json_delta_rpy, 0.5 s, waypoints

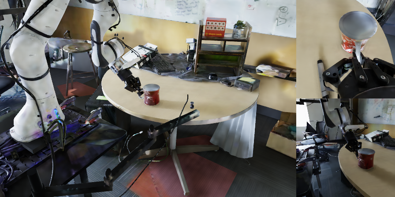R 484 -159 41, 10 -70 -71, -99 -14 0, 14. Camera -433 -858 656, 71 50 -49, 57 -82 0

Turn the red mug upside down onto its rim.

{"arm": {"position": {"x": 0.8, "y": 2.7, "z": -3.1}, "rotation": {"roll": 0.4, "pitch": -0.1, "yaw": 0.1}, "grip": 0.06}}
